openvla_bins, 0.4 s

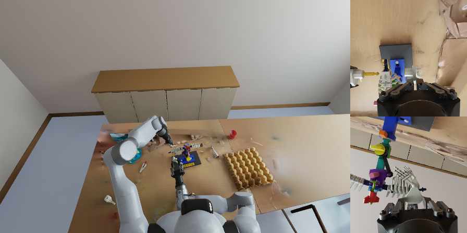R -2 307 1172, -20 -74 64, -93 34 11, 38. L -20 207 1256, 36 55 75, -23 -73 64, 6. Camera 1290, -2 -66 -75

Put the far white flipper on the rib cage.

127 126 131 128 128 128 0 128 128 128 128 128 128 0
